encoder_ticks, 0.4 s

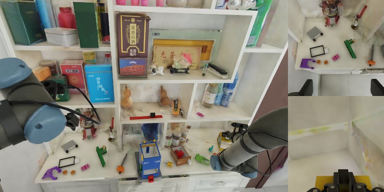R joints -96 -123 -126 37 81 6, 628 -548 102, 82 -26 -51, -30 -95 0, 17. L joints -47 -54 -110 -86 73 41, 370 363 413, 46 -1 -89, -1 -100 1, 87. Camera -95 108 817, 86 -9 -50, -8 -100 3
954,648,615,2465,2971,2117,17,1517,1431,797,1066,2880,2510,87

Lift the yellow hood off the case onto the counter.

954,639,616,2474,2972,2117,0,1517,1431,797,1066,2880,2510,87
